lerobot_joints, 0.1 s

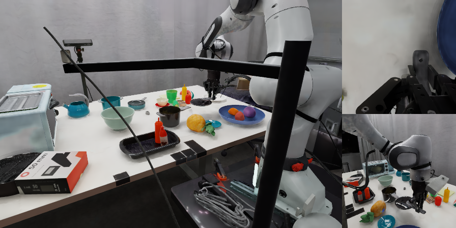R joints -19 28 0 -104 1 133 -120, 610 -217 99, 0 0 -100, -98 -19 0, 26. Camera -338 570 485, 82 -44 -38, -48 -88 0
{"j1.pos": -19.3, "j2.pos": 28.5, "j3.pos": -0.2, "j4.pos": -104.4, "j5.pos": 0.5, "j6.pos": 132.9, "j7.pos": -120.0, "grip.pos": 29}

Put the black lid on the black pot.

{"j1.pos": -19.4, "j2.pos": 28.7, "j3.pos": -0.2, "j4.pos": -104.0, "j5.pos": 0.6, "j6.pos": 132.2, "j7.pos": -120.1, "grip.pos": 0}
